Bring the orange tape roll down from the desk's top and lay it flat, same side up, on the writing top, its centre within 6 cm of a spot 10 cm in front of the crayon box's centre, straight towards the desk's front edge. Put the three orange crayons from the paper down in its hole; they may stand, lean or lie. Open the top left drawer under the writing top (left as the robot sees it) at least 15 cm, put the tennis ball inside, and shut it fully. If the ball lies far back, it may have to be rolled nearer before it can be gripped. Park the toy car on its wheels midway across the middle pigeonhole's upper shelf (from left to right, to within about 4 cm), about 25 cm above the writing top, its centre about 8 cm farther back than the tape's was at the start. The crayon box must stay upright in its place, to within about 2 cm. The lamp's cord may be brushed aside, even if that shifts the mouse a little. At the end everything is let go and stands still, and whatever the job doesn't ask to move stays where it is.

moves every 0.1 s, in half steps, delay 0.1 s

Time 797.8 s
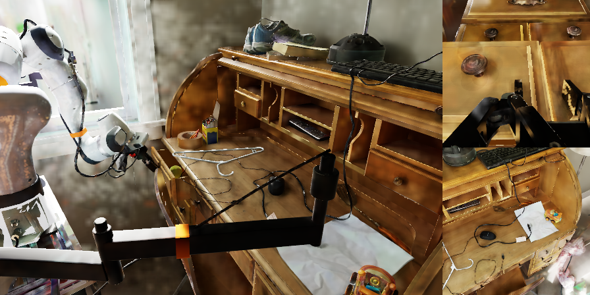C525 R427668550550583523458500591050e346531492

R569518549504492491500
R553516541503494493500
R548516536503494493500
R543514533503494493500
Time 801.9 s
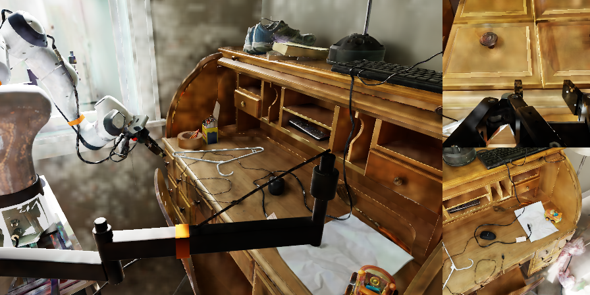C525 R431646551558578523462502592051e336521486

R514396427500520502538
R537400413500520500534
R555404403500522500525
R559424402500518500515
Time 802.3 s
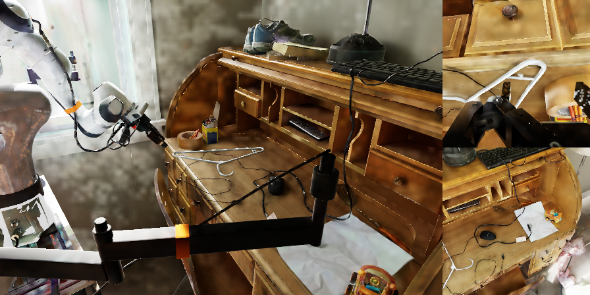C525 R438631544562576518471502596079e332513480

R557444409500516502505
R551460418501514504500
R529474442501510504500
R533474447503508503500
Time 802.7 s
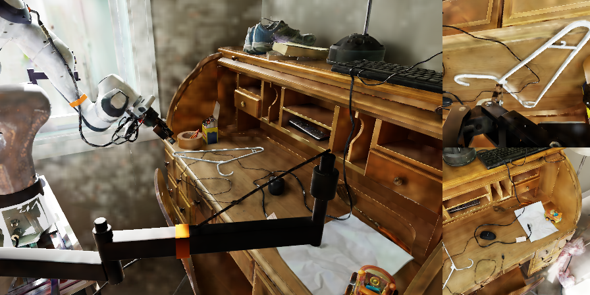C525 R449622532565575511479504598089e335508477

R539472446503508503500
R549468439503510503500
R538472452505506503500
R540472452505506503500
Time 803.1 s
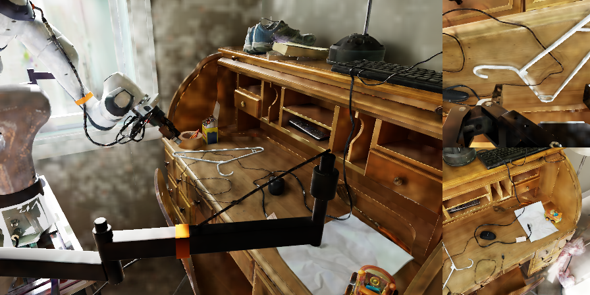C525 R458619524567574507484505599089e338506477

R541472449507506503500
R548468443506508501500
R537474454506504501500
R538474452506504501500
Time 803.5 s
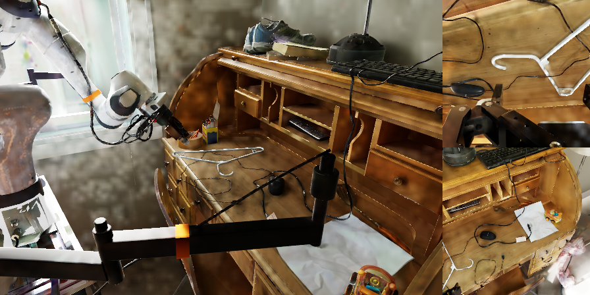C525 R468616515567574503491505599089e344504477

R540476450506504499500
R548474441506506499500
R535478455506504499500
R538480452506504499500
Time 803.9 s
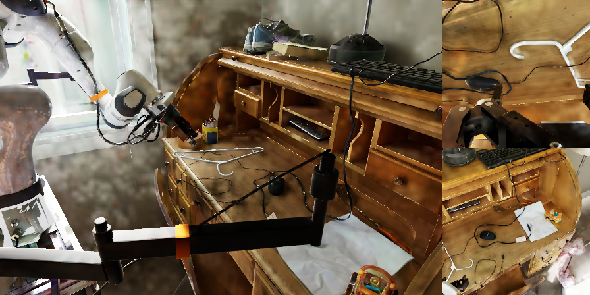C525 R476614506569573500496505600089e349503478

R540480450506504499500
R545480440506506499500
R534482453506504501500
R536482451506504501500
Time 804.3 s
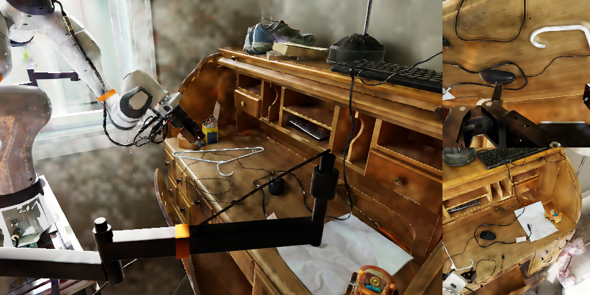C525 R483612499569572497500505600089e355502478

R537484448506504499500
R542484443506504499500
R533486455506502499500
R532490453506502499500
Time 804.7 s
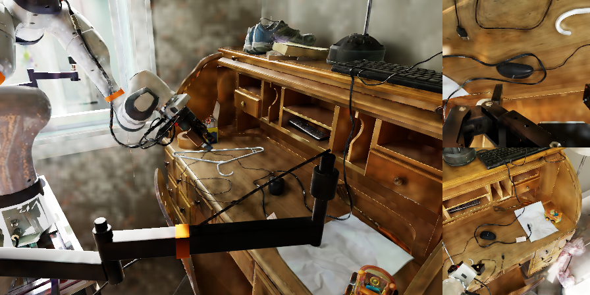C525 R491611489570571493505505600089e361501478

R534494453508502498500
R539496448508504498500
R530496460508502498500
R533496457508502498500
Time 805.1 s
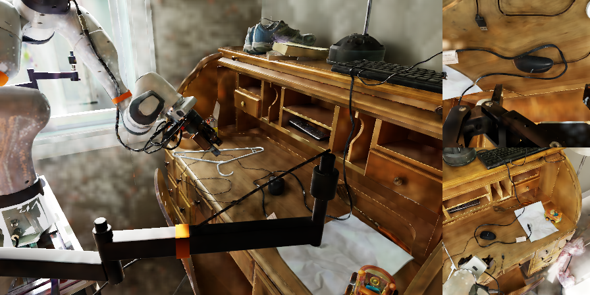C525 R498611479571570490510505599089e368501477

R536496459508504498500
R542496451508504498500
R534496463506502499500
R538496460506502499500
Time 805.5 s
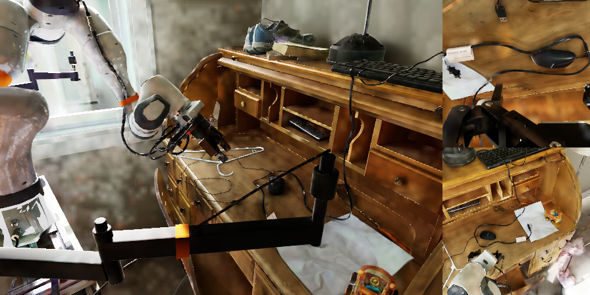C525 R505611468571569486515505599089e377501475

R539496458507502496500
R544496451507504496500
R534496463507502496500
R538496460505502497500
